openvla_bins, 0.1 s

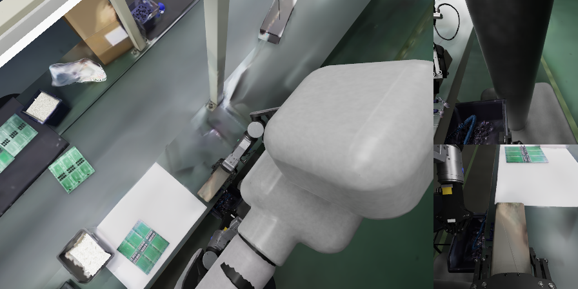R 14 134 846, -52 75 41, -78 -61 15, 62. L 78 283 890, 42 -46 78, 78 63 -5, 2. Camera 873, 0 -25 -97

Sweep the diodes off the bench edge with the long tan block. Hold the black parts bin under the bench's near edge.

133 132 127 128 128 128 76 128 128 128 128 128 128 0
